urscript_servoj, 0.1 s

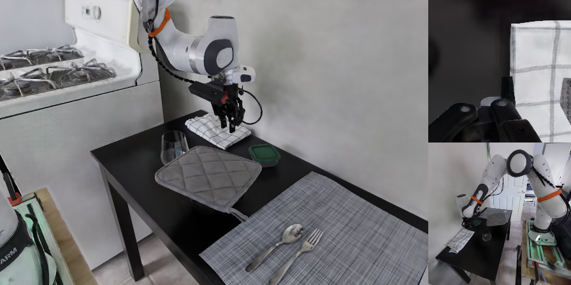R joints 9 33 1 -108 -5 147 13, 651 120 77, 10 0 -99, -1 100 -1, 35. Camera 99 -434 509, 56 63 -54, 75 -66 1
servoj([0.1625, 0.5733, 0.0228, -1.8877, -0.0803, 2.5685, 0.2329])
rq_move(150)

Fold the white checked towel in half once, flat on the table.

servoj([0.1572, 0.5977, 0.0227, -1.8663, -0.0779, 2.5712, 0.2247])
rq_move(151)
